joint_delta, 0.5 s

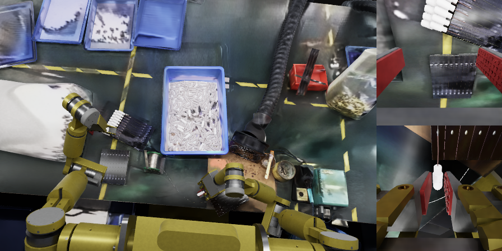R joints -78 101 -163 117 25 -117 -34, 200 -41 31, -17 26 -95, -85 -53 1, 16. L joints -122 -84 109 -116 -25 143 -33, 413 421 131, 1 0 -100, -2 -100 0, 83. Camera 79 30 1268, 34 1 -94, 8 -100 2

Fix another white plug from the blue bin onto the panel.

R506512506512506475506501
